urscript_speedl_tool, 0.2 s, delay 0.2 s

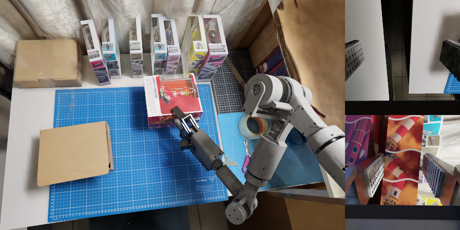R 95 654 202, -54 28 79, -12 -96 26, 46. L -489 617 84, 1 100 -1, 99 -1 13, 81. Camera 775, 12 95 29, 99 -13 0

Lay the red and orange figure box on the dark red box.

speedl(in_tool([0.029, -0.005, -0.089, -0.15, -0.03, -0.03]), a=5) # right
rq_move(72) # right
speedl(in_tool([0.000, 0.000, 0.000, 0.00, 0.00, 0.00]), a=5) # left
rq_move(0) # left
